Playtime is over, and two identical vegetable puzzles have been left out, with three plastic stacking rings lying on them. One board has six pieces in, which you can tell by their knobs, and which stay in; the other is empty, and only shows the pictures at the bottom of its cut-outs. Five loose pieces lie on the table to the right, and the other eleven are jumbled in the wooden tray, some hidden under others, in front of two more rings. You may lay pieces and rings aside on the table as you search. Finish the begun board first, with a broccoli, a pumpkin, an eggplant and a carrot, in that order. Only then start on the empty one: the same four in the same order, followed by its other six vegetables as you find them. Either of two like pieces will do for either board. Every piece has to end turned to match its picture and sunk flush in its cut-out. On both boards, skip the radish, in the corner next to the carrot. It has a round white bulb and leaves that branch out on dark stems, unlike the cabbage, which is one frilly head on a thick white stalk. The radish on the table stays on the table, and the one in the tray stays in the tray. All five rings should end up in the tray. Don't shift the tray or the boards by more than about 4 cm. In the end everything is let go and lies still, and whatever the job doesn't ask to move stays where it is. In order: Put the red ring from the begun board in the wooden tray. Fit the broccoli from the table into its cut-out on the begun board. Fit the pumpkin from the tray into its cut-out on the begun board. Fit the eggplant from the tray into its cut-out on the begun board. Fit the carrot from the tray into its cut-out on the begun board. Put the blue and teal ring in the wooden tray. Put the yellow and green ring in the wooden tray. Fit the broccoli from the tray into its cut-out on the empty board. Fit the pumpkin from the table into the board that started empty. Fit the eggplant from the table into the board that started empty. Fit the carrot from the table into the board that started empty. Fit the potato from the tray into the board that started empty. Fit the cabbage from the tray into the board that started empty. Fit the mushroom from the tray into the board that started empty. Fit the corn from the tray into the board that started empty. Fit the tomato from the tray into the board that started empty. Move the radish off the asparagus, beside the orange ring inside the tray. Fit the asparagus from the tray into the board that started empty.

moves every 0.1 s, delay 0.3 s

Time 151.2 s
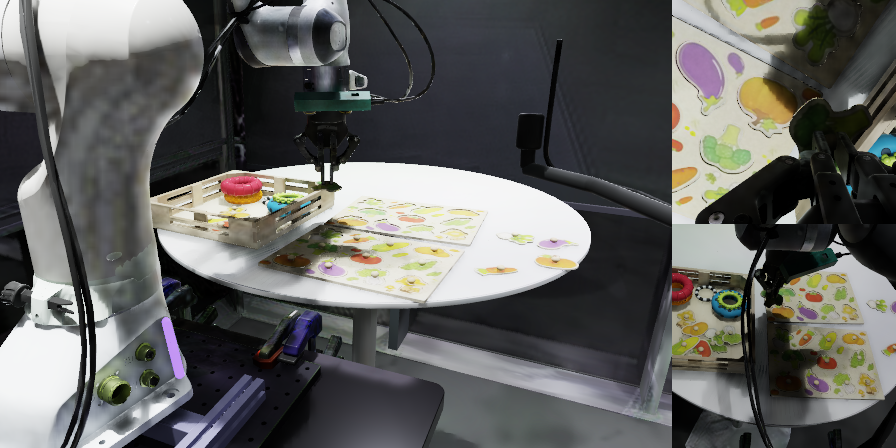C519 R497568517500600499400500492012e461438422

R535509527497479500490
R537513529497477500490
R531514526498480500490
R525523524498480500490
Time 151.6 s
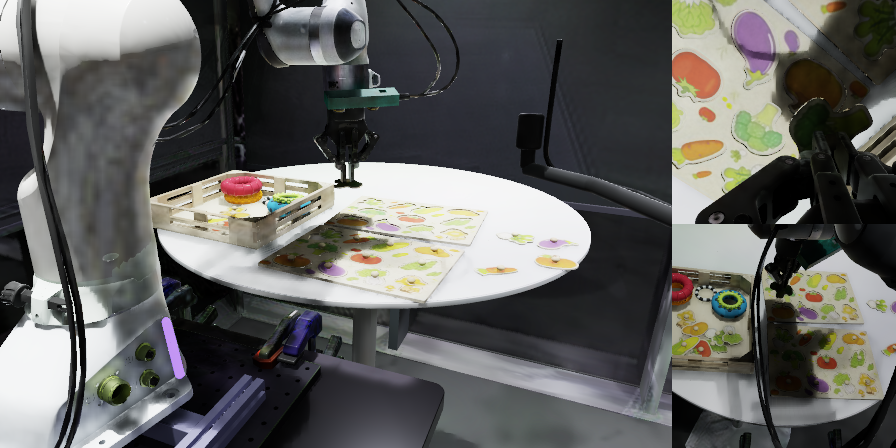C519 R507568521502600497403502475012e466443426

R519529520498481501490
R514532518498481501490
R510526516498485501490
R507523514498487500490
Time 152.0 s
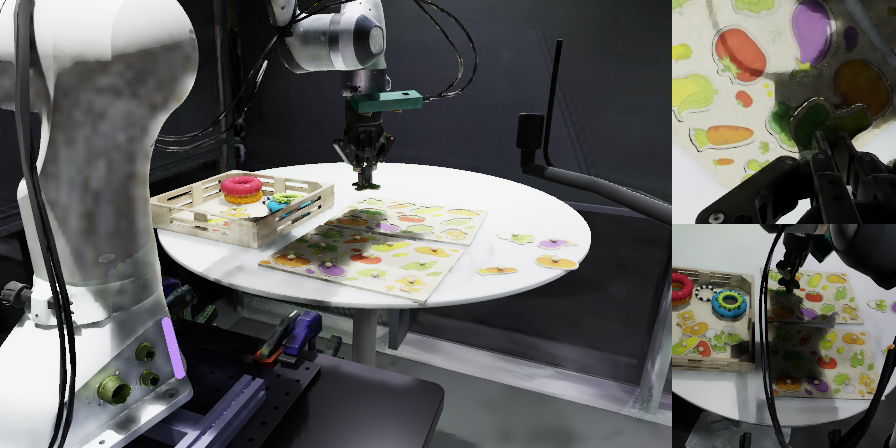C519 R516571526504600496409502458012e471450431

R504519512499489500490
R501517511499490500490
R500515510500491501490
R501514510500492501490
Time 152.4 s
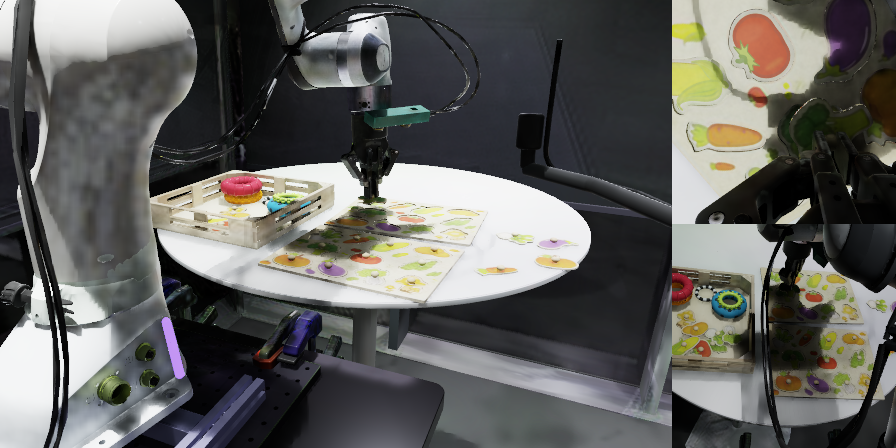C519 R519579527505600494415501447012e473456434

R501512510500493501490
R502511510501494500490
R501510510501495500490
R501509510501496500490
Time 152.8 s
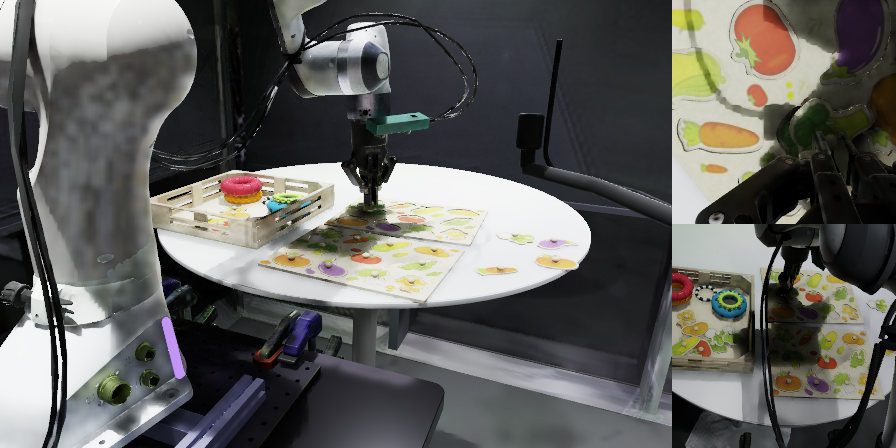C519 R519582528505600493418500442012e474459435

R501509510501496500490
R501508511502497500490
R501508511502497500490
R501506511502497500490
